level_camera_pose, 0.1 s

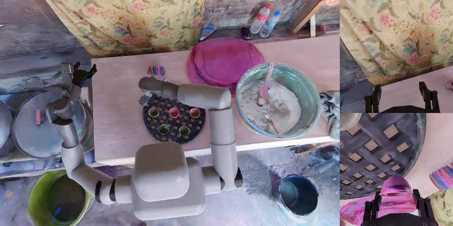R -32 1052 470, 25 90 36, -63 -13 77, 59. L -409 835 497, 14 25 96, 99 3 -15, 72. Camera 1135, -1 96 29, 100 1 0
R492763367525590536437487577059 L398709374514525596599503485072

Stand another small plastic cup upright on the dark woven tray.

R490766362533585541433491573054
